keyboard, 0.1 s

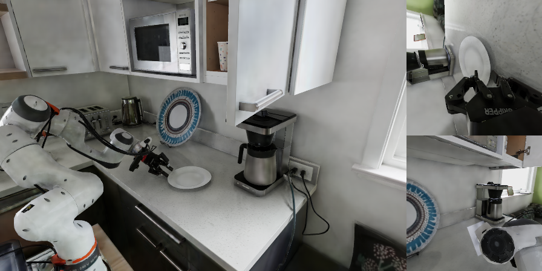R -191 608 1037, 80 57 -18, -56 82 11, 40. Camera 643, -1 36 93, 100 2 0

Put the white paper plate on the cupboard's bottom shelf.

> d3 x1
